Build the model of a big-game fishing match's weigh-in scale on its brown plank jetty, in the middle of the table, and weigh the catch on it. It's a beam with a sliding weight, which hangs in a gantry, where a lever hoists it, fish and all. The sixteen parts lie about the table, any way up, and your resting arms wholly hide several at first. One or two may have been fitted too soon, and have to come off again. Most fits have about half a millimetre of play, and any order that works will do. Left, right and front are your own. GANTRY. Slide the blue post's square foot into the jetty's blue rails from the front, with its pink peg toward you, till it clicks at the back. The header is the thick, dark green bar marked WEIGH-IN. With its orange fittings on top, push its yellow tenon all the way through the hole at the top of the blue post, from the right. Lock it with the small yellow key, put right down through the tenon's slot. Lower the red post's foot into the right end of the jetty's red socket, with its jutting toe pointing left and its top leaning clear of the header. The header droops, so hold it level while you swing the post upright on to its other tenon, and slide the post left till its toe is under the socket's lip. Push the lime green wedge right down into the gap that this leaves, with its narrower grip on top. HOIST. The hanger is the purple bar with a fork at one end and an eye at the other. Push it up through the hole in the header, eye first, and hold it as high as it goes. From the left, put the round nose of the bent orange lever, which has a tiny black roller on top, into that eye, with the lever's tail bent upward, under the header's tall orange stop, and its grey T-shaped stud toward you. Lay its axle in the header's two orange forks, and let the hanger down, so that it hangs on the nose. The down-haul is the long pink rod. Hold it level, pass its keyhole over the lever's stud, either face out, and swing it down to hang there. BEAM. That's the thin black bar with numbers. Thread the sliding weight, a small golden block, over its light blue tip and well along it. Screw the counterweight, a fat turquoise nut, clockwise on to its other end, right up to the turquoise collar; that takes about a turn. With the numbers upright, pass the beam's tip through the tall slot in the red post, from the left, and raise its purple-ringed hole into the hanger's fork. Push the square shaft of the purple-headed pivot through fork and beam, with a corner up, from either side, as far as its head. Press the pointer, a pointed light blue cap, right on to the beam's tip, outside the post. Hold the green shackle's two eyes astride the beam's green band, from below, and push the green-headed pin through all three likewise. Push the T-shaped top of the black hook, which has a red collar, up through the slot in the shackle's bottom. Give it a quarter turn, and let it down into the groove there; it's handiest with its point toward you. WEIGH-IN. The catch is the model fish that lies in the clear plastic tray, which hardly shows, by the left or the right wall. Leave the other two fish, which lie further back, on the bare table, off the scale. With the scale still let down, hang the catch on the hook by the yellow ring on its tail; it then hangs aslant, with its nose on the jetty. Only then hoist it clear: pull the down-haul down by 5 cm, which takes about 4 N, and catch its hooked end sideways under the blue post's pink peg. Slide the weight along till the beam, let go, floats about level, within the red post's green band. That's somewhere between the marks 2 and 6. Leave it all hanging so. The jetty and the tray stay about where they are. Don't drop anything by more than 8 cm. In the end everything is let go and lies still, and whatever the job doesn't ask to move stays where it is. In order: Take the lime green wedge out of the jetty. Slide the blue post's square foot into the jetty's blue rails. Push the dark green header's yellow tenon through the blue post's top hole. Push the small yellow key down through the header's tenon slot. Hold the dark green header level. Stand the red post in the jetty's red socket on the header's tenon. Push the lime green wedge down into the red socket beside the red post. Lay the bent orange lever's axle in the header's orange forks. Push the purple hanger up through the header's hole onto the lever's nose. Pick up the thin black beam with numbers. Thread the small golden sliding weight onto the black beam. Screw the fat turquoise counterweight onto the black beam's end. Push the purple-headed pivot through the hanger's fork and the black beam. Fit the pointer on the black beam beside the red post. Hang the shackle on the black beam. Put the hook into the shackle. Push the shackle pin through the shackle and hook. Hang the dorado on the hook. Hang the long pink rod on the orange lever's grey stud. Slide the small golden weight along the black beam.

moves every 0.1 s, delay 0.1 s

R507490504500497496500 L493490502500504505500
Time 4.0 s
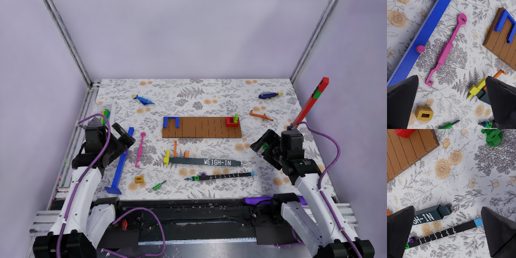C555 R573696362491567574579550464088 L436691363500567575576451543088

R515479507499494491500 L486480504500507510500
R525465512500489486500 L479467505500512515500
R530450516502484483500 L474456508502515518500
R534447515503481481500 L474455505502518520500
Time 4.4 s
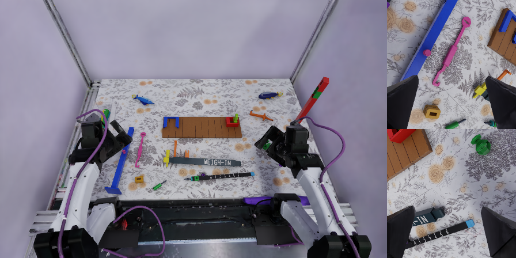C555 R580690366496569572584542465088 L430685364497568574582460540088

R534449511501479479500 L475459502500520520500
R535452508500477479500 L476462498499521521500
R536453506500476479500 L475461497499522521500
R540453504501476479500 L475461495499522521500
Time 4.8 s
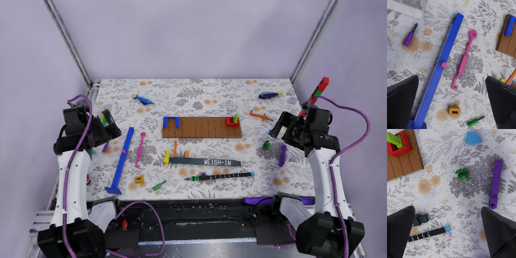C555 R594676371499570571594525477088 L421673365495567574593477528088

R540453503502476479500 L476460495499522520500
R534459501502477481500 L479465494499520518500
R529464500502479483500 L483470494499519516500
R513476499501483488500 L491481495499515511500
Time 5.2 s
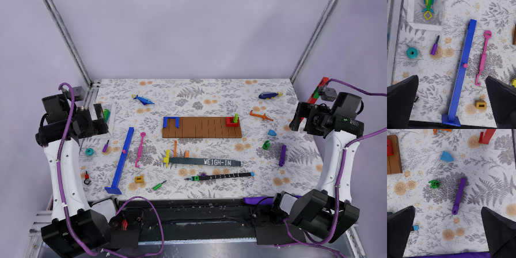C555 R608663373501569572599507492088 L412661364493567574599495513088

R502485499501487493500 L498489496500511506500
R495492499501491497500 L502495498500508503500
R494493500501494499500 L503495499501505501500
R495491501502496499500 L502494501502504501500
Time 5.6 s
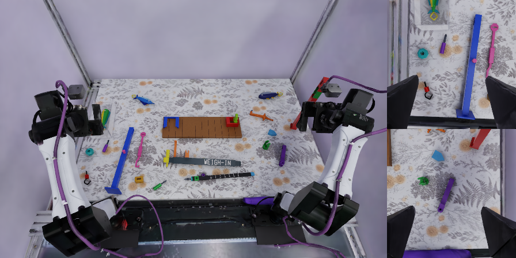C555 R610662372500570571600502499088 L412660363495569573600501506088

R496491502502496499500 L501493501502503500500
R496491502503497500500 L501493502502502500500
R497494502502498500500 L500494501
R498497501 L501497501
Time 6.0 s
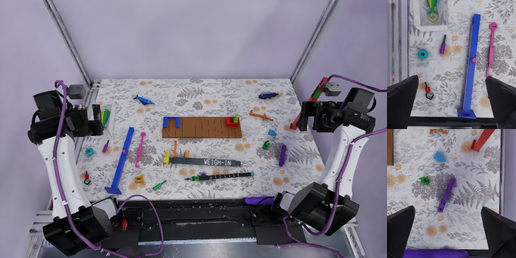C555 R610660373498569573600501502088 L412659363496567574600501504088

L500500501
hold
hold
hold
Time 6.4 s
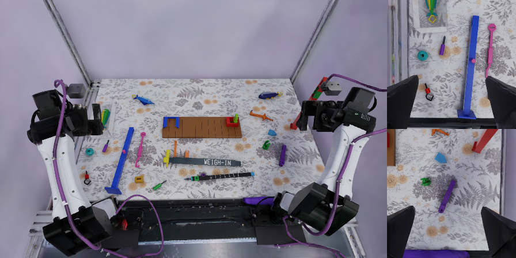C555 R609659373498568573600501502088 L412659363497567574600501504088

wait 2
R493505506496506504460
R487510513493512507460
R482515518489518511469
R485517519487525512495
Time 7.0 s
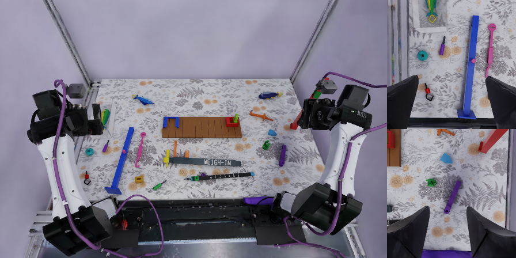C555 R604661376495572569600507501047 L412659363497567574600501504088

R489517518487529512500
R490516517486530512500
R489516516486531512500
R489516516486531511500
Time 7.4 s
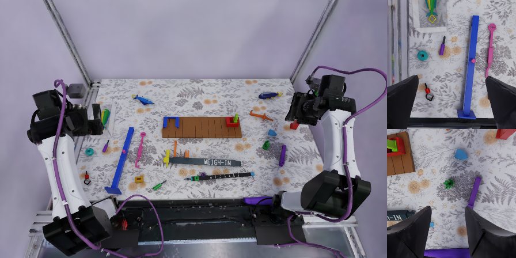C555 R597666383498581559596518480045 L412659363497567574600501504088

R487517516486530511500
R487517515485530511500
R487517515485530511500
R486518515485530511500
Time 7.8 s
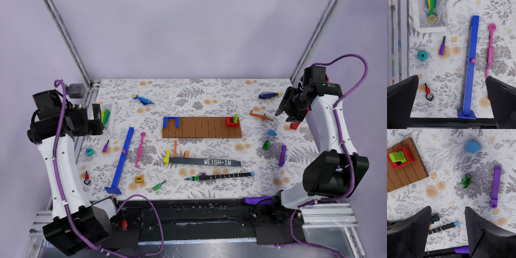C555 R590671389499588547587524456045 L412659363497567574600501504088

R485519513485529511500
R484518513485529511500
R484518513484528511500
R484518513484528510500
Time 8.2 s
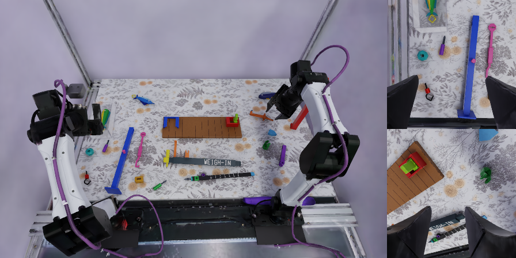C555 R583676396497594535571527435045 L412659363497567574600501504088

R483518513484527510500
R481518511483527511500
R480518511483527512500
R479518511483527513500
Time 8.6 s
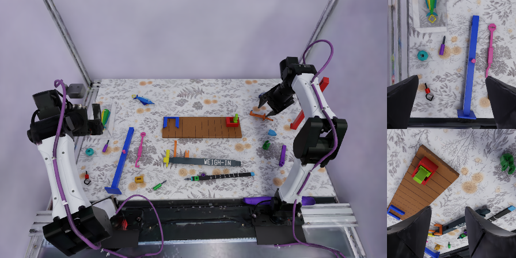C555 R577681403494597524552523418045 L412659363497567574600501504088

R478518510483526513500
R477518510482526513500
R476517511482525513500
R476517511482525513500
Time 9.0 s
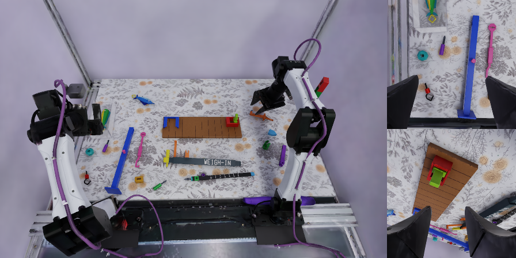C555 R570686409485598514530518406045 L412659363497567574600501504088

R478517508482524512500
R480516505483522511500
R483513503485519509500
R489509498488514506500
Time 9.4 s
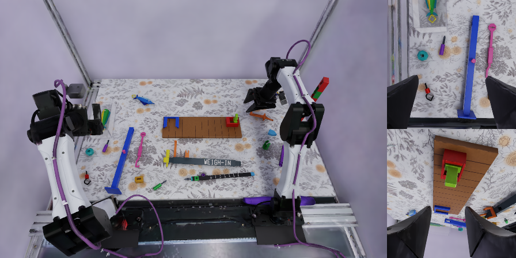C555 R564691414476597506510509401045 L412659363497567574600501504088

R492510495490509503500
R495511493492506502500
R496513493493505501500
R497516493493504500500
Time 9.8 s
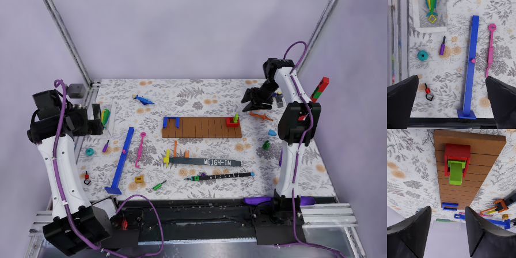C555 R561691415472596505503506400045 L412659363497567574600501504088

R497519493493503500500
R497520492493503500500
R497521492493503500500
R498519492493502499500
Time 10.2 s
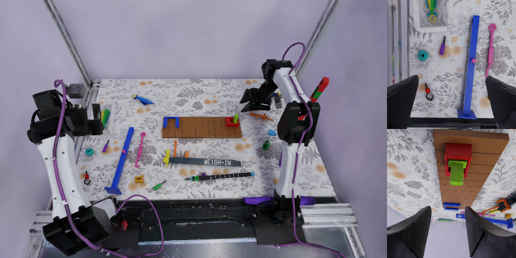C555 R560693415472596504502505400045 L412659363497567574600501504088

R499515493494502499500
R500513493494502499500
R501513492494502499500
R502512492494502499500
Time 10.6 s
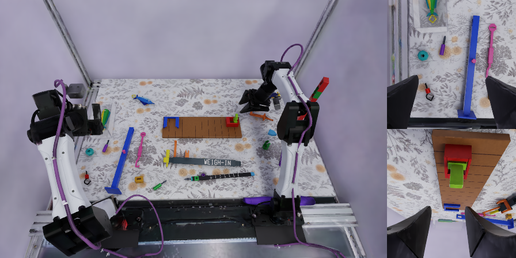C555 R560694415472596504502504400045 L412659363497567574600501504088

R502513492494502499500
R501511492495502499500
R501509494496501499500
R502504497
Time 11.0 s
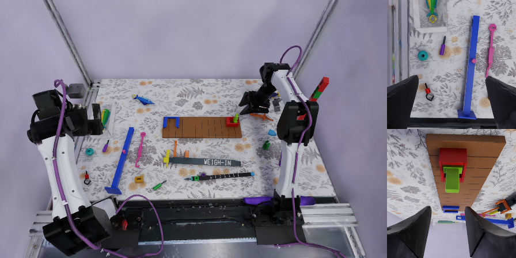C555 R560697413472596500500500400045 L412659363497567574600501504088

hold
hold
hold
hold
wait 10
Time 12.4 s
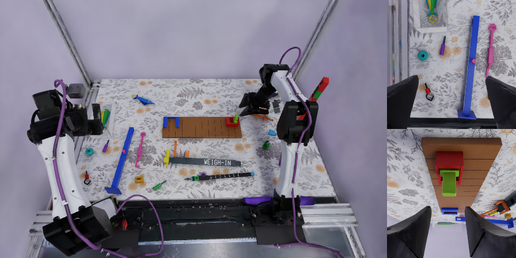C555 R560697413472596499500499400045 L412659363497567574600501504088

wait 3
R498507500
R495513500
R494519499
R492522499
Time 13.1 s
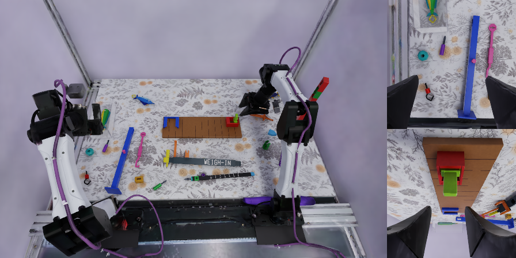C555 R560699413472596499500499400045 L412659363497567574600501504088

R492519500
R494511502
R495510502
R495510501
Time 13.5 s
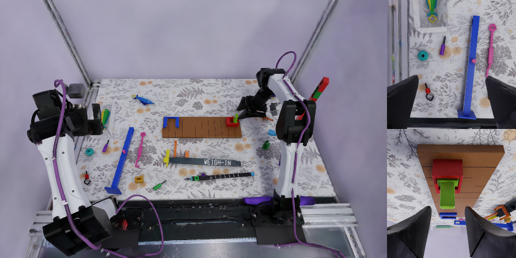C555 R558703413472596499501499400045 L412659363497567574600501504088

R495512500
R494512500
R494511500
R495509500
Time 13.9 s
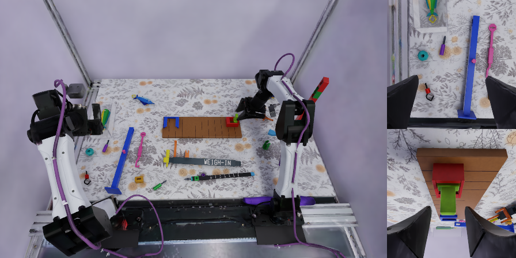C555 R558705413472596499501499400045 L412659363497567574600501504088

R496507500
R497505499
R497504499
R497504499
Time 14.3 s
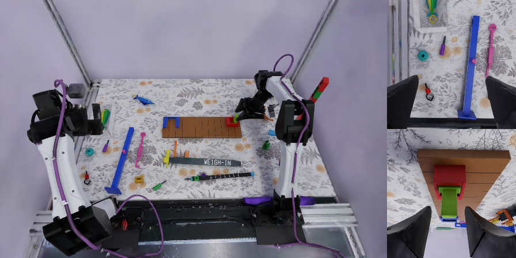C555 R557706413472596499501500400045 L412659363497567574600501504088

R497505498
R498503498
R499501499
R500498501
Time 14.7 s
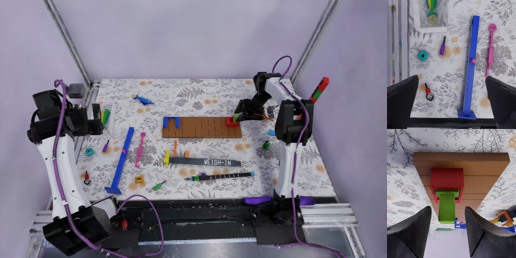C555 R557708412472596498500498400045 L412659363497567574600501504088

R500496502
R500497500
R500497500
R500497500
R500496500
R500496500
R500496500
R500497500
R500497500
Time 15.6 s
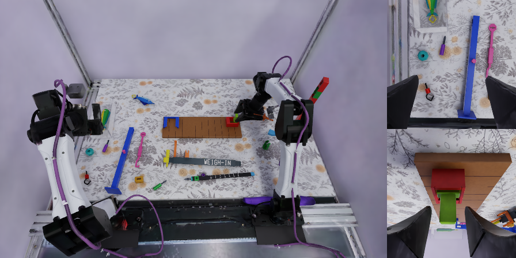C555 R557708413472596499500499400045 L412659363497567574600501504088

R500498500
hold
hold
R500500500500500500460
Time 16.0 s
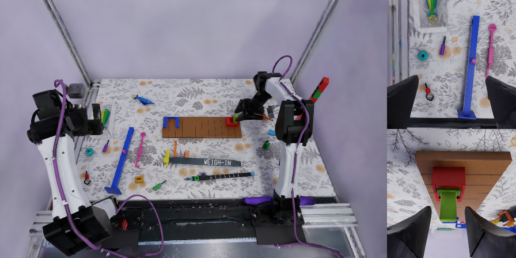C555 R557707413472596500500500400045 L412659363497567574600501504088

R500500499500500500460
R500500500500500500469
R500500500500500500482
R500500500500500500482
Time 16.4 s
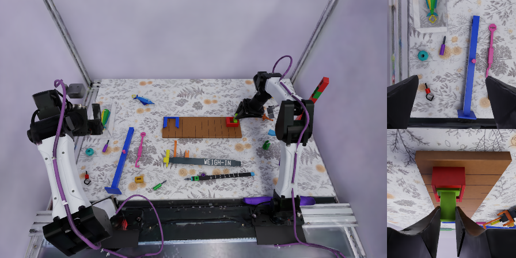C555 R557707413472596499500499400019 L412659363497567574600501504088

R500500500500500500482
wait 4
R500489500
R500479500
R500468500
R500461500
R512465497
R524471495
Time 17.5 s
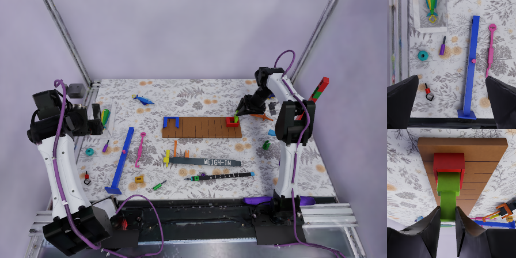C555 R557698414472596501500501400019 L412659363497567574600501504088

R538483491
R548491490499500499490
R552496491
R537497492
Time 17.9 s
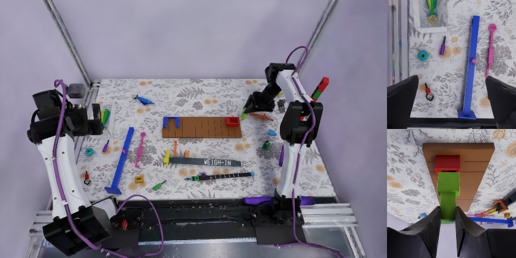C555 R569695412473596500497500400019 L412659363497567574600501504088

R528510492500497499490
R521521492499496499490
R516526493499496500490
R512528499
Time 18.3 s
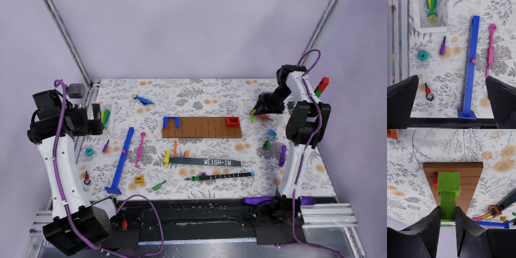C555 R576698409473596498499498400020 L412659363497567574600501504088

R511526503
R507524504
R505521505
R505518505
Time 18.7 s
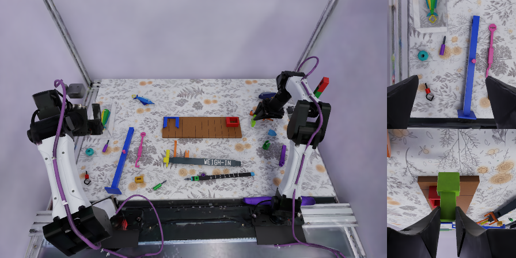C555 R577704409473596498500498400020 L412659363497567574600501504088

R505516505
R505516503
R505514503
R504515502
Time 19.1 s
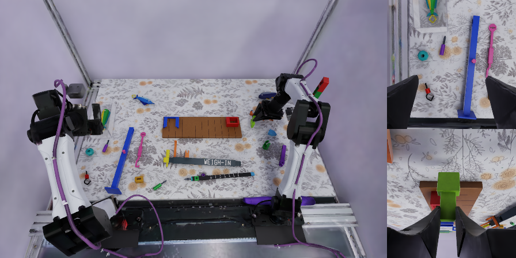C555 R577707409473596500500500400020 L412659363497567574600501504088

R504516501
R504516500
R504515500
R504511501
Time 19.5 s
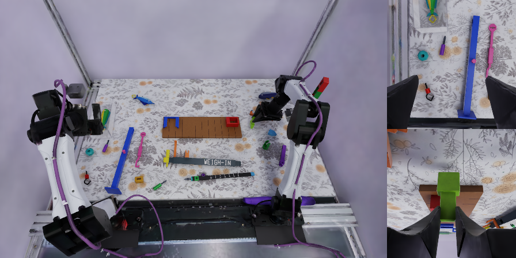C555 R577709409474596500500500400020 L412659363497567574600501504088

R504510501
R504510500
R504510500
R504510499
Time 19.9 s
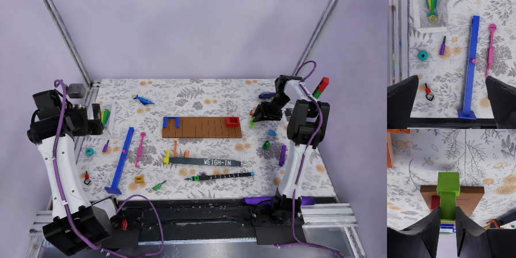C555 R577709410474596501501501400020 L412659363497567574600501504088

R503509499
R501509499
R500507499
R499505499
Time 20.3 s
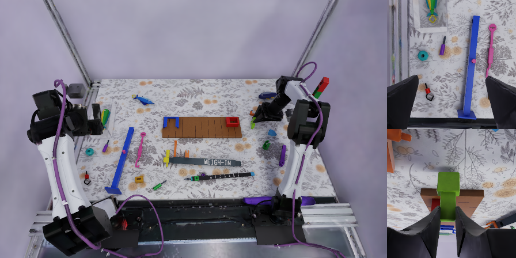C555 R578711410473596500501500400020 L412659363497567574600501504088

hold
hold
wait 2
R500499500500500500520
R500499500500501500520
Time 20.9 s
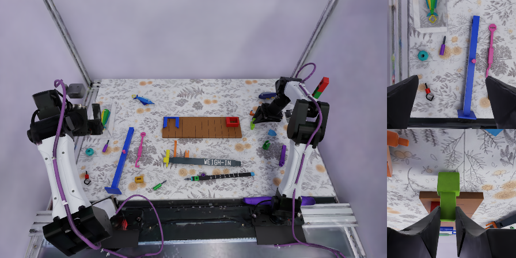C555 R578711410473596500501500400020 L412659363497567574600501504088

R500499500500500500519
hold
hold
hold
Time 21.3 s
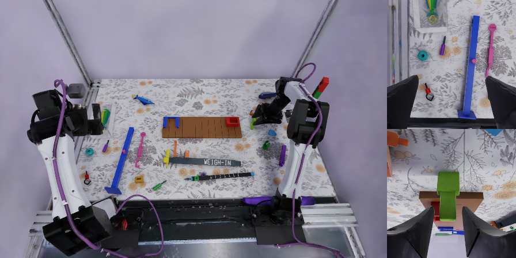C555 R578711410473596500501500400038 L412659363497567574600501504088

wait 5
R503485500 L504510494493501500460
R507471500 L507520489486502501460
R509465501 L511531484479502501472
R510465501 L514537479474502502500
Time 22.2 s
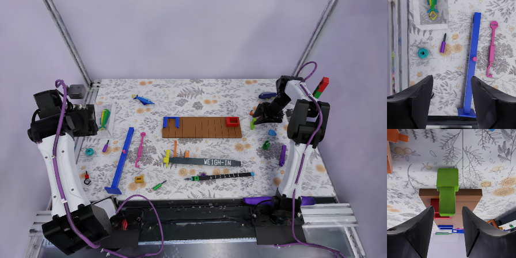C555 R580706411473596500500501400038 L413662363497573569600501503049

R506479496 L513539475472502502500
R501489494 L511539472471501503500
R500494495 L510540470470500502500
R500494498 L511541469469500502500
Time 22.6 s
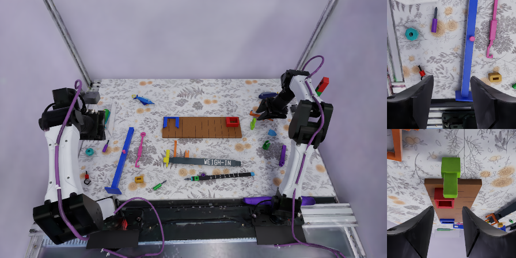C555 R581702410473596499500499400038 L417672359498587550600503499049

R500494500 L511542467468500502500
R500495501 L512543465468500503500
R500495501 L512543464468500503500
R500496501 L512541464468500503500
